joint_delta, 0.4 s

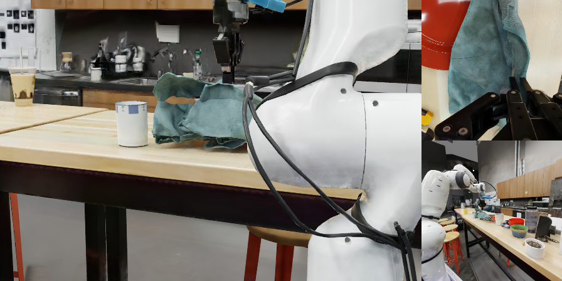R joints -4 19 21 -81 -5 97 -53, 623 159 154, -6 1 -100, -94 33 6, 9. Camera -726 141 272, 98 4 -18, 4 -100 0

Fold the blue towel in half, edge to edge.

R535686484759468401484492
